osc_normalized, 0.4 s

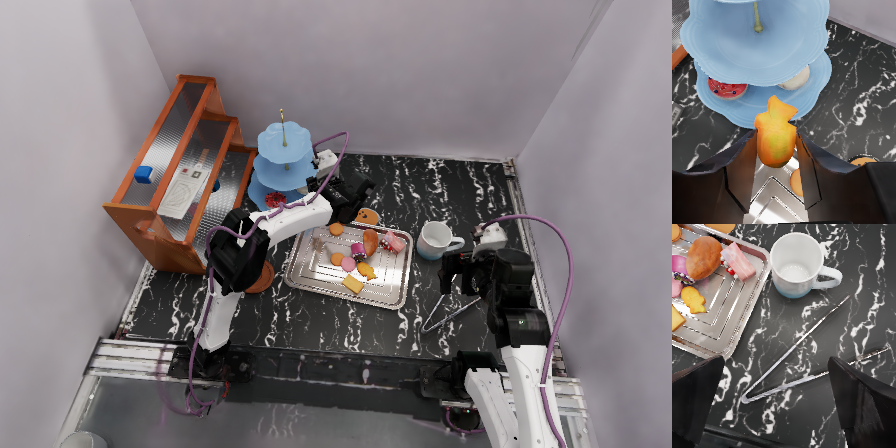R 215 -271 207, 82 19 -53, 22 -98 0, 91. L 447 86 160, 78 49 -39, 53 -85 0, 36. Camera -198 8 973, 56 2 -83, 7 -100 2

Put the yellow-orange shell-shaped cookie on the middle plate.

[0.000, 0.000, 0.000, 0.000, 0.000, 0.000, -1.00, 0.006, 0.000, -0.006, -0.002, 0.009, -0.007, 0.33]
